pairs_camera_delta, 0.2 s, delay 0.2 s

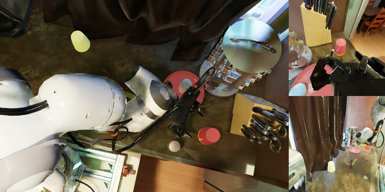R 198 116 906, 69 54 49, -51 84 -19, 88. Camera 1024, 0 -20 -98

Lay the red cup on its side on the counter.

position x=+17 y=+7 z=+6 rotation rx=+0.2 ry=+1.4 rz=-2.5
